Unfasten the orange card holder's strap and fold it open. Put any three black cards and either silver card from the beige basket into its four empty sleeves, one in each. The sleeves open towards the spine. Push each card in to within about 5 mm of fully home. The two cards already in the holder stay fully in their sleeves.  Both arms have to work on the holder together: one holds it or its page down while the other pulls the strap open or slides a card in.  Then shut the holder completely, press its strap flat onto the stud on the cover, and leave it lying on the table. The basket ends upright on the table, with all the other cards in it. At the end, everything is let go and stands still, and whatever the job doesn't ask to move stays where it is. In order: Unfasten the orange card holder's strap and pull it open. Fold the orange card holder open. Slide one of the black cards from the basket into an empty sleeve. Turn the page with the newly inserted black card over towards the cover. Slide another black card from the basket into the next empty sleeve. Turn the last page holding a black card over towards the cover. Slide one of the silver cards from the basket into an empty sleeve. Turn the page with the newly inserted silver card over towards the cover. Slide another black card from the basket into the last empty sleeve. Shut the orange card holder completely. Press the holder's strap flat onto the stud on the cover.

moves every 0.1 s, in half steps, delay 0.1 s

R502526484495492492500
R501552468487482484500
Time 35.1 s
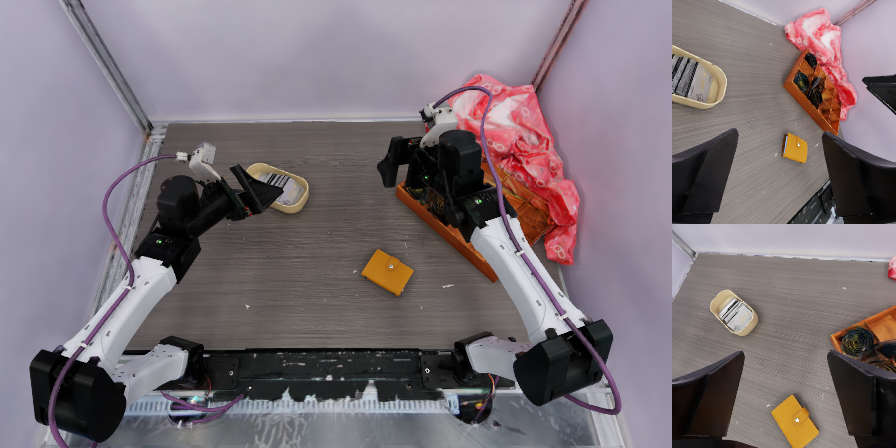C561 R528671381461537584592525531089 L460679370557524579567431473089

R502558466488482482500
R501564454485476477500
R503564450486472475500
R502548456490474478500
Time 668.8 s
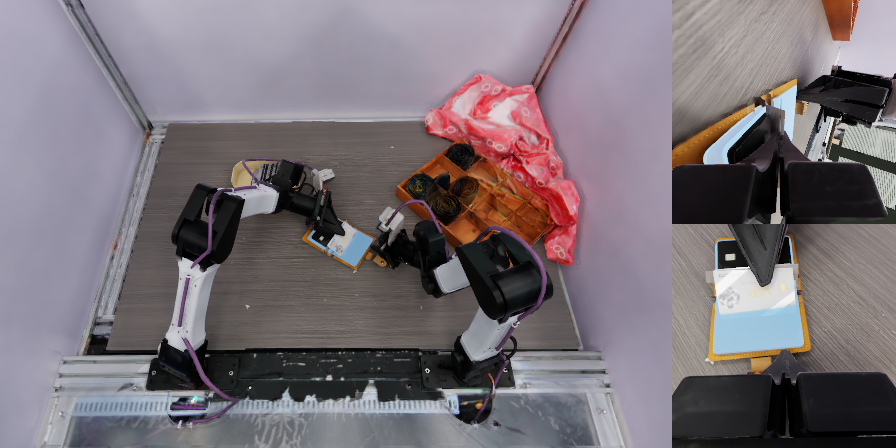C561 R517738366426538556560500580000 L501736373591540489538410480000

L501496497
L499488498504502502500
L499482498506502506500
L499476498508500509500
L500474500508500509500
L498476501508500509500
L498476501507500507500
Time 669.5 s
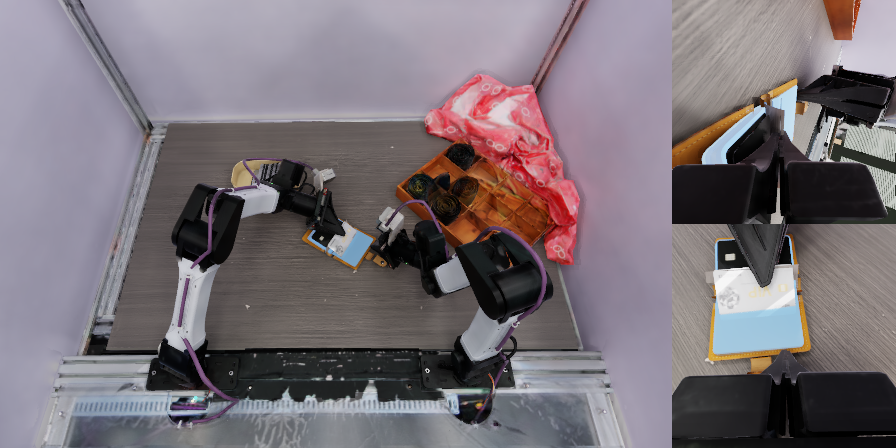C561 R517738366426538556560500580000 L501736373590542489539410479000

L498476501506500506500
L498476501506500506500
L498476501506500506500
L498476501505500504500
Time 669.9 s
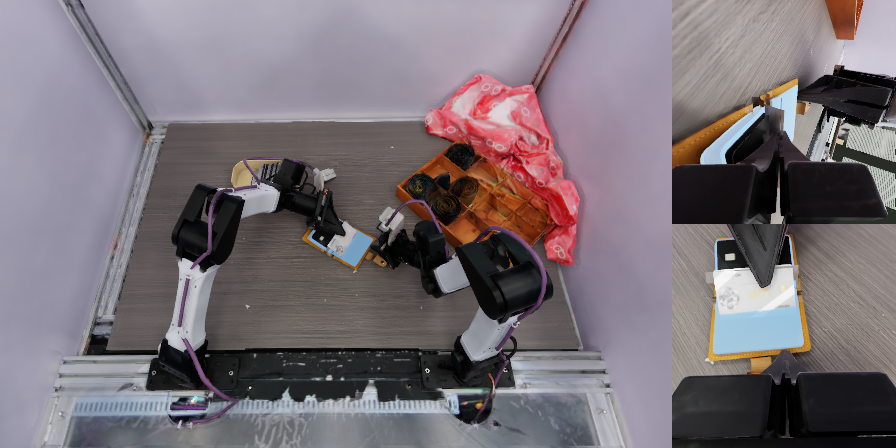C561 R517738366426538556560500580000 L501736373589544490541411478000

L497478502
L498480504
L499482506
L502482506501500494500
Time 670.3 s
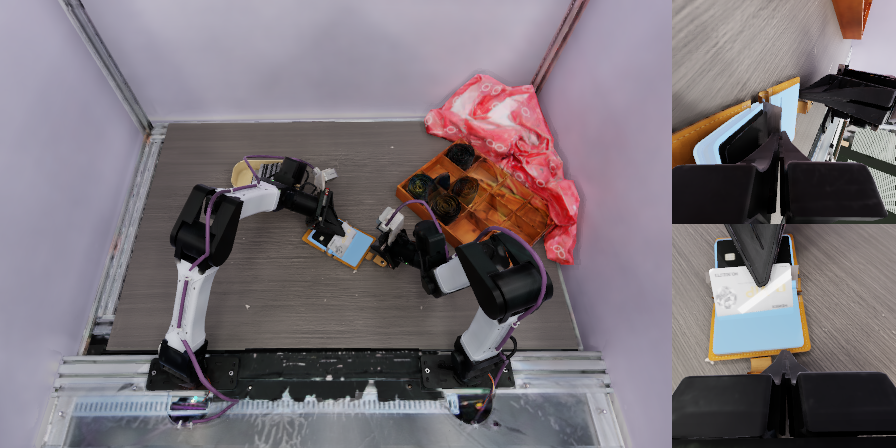C561 R517738366426538556560500580000 L501735372588547490544413477000

L502482506503500493500
L502484506503500493500
L502484506503500493500
L502484506501500494500
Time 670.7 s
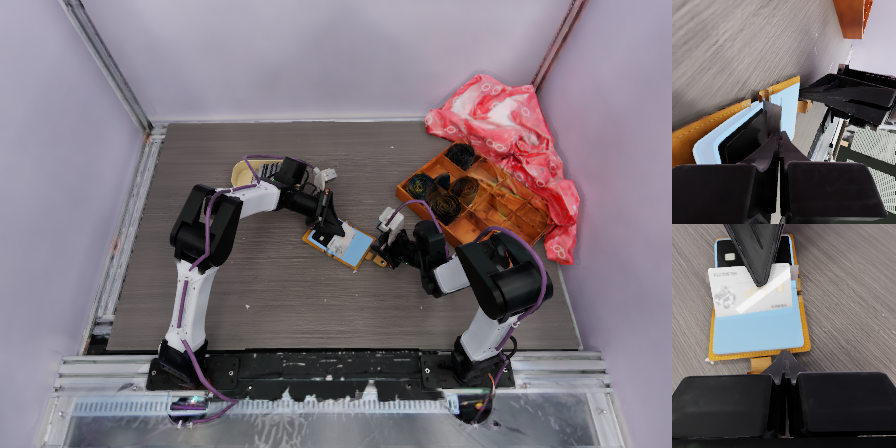C561 R517738366426538556560500580000 L501735372588547490544413477000

L503486505501500494500
L504486502501500494500
L504486502501500494500
L504486502503502493500
L504488502503502493500
L504490502501502494500
L503492501
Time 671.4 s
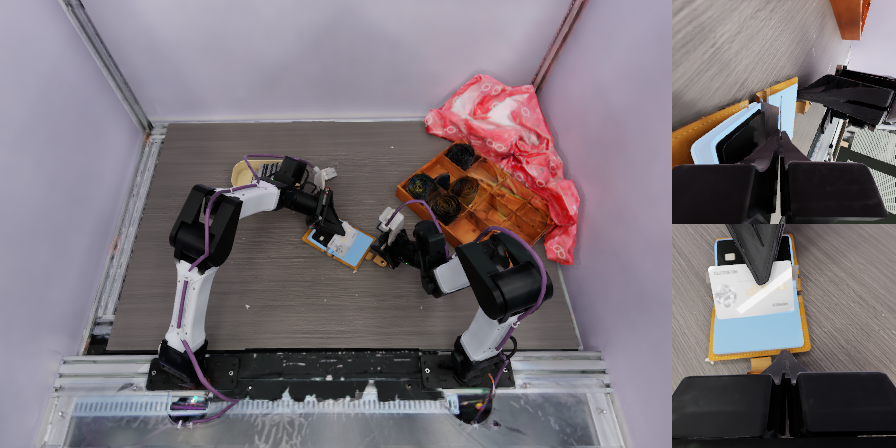C561 R517738366426538556560500580000 L501734373588547491544413477001

L502494499
L502494499
hold
hold
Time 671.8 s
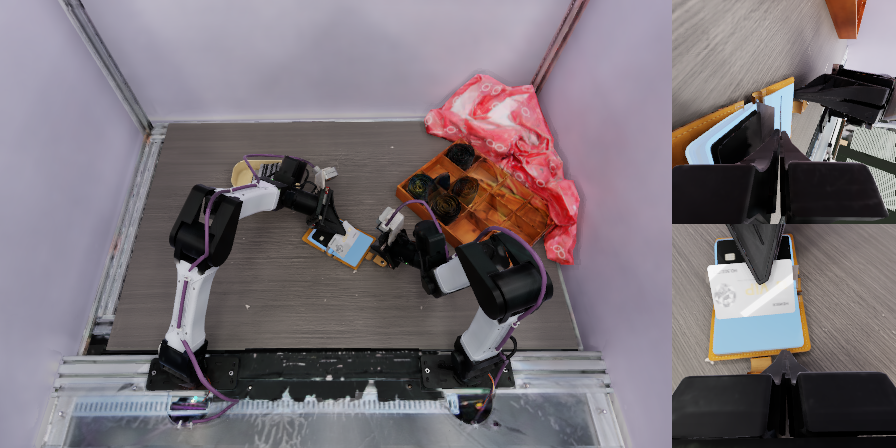C561 R517738366426538556560500580000 L501734372589545490542412477001

L496498505503500505500
L491496508507500510500
L486496511510500515500
L483494514513498520500
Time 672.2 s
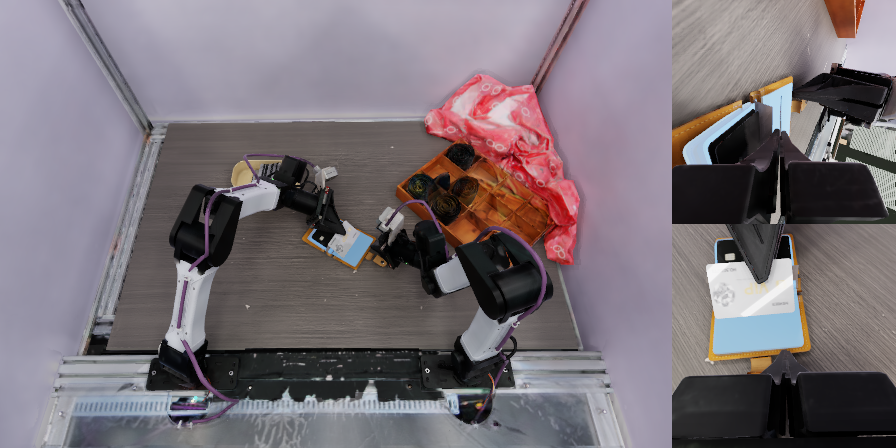C561 R517738366426538556560500580000 L501732373588545489542412476001

L482502512512498518500
L479508511511496521500
L477514512511496524500
L477518512513496527500
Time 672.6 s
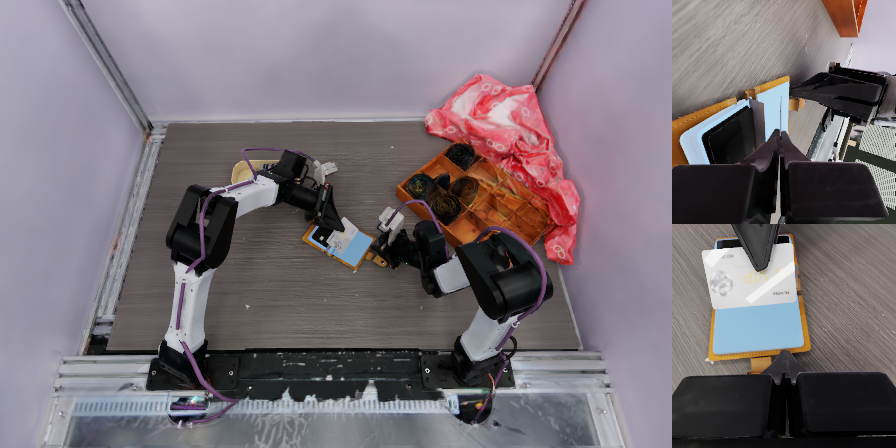C561 R517738366426538556560500580000 L500731373586550491546416472001

L478516514514498529500
L483514511516498528500
L487514509515498526500
L488516503510498522500
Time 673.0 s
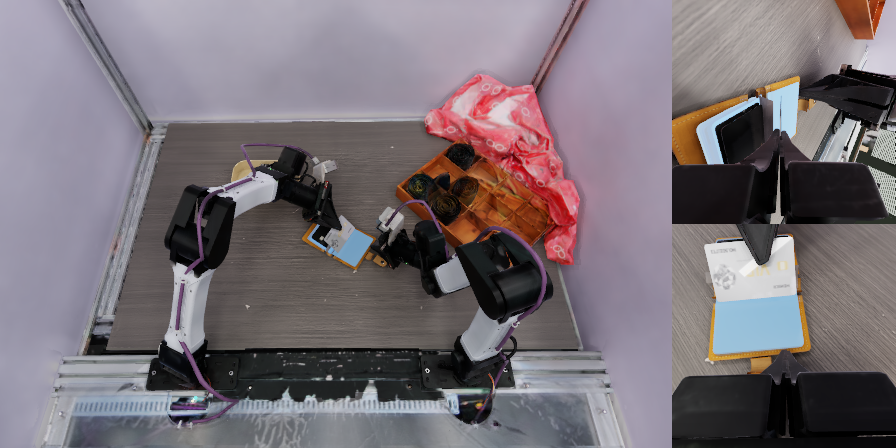C561 R517738366426538556560500580000 L498731375582557495553421468001

L489516502506498517500
L493514500504500514500
L496512500505500511500
L496512500505500511500
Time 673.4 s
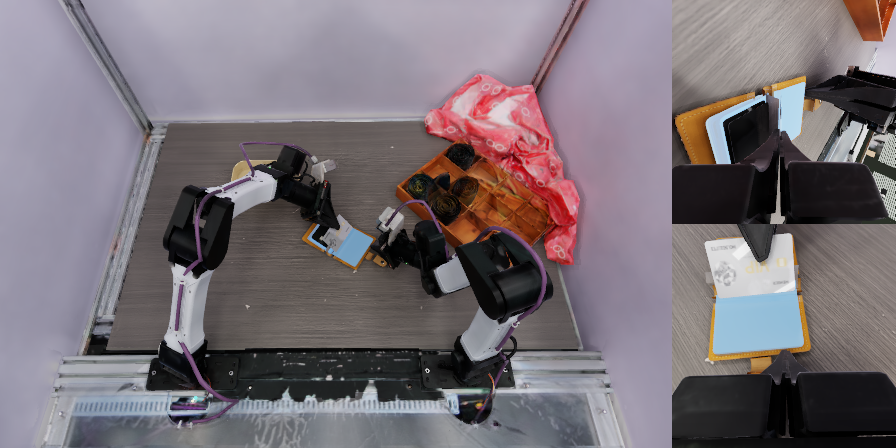C561 R517738366426538556560500580000 L497732376580560496555423467001

L497510499504500509500
L499506498503500508500
hold
hold
